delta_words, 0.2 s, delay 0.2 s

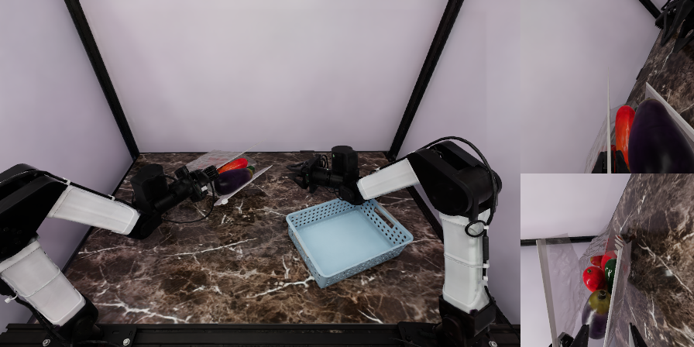R 96 526 638, -80 23 55, 19 97 -13, 29. L -143 459 560, 65 4 76, 48 75 -45, 2. Camera 658, -1 64 77, 100 1 0

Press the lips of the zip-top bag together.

R open 1 L left 5 up 20 near 3 tipaway 3 tipright 3 close 2
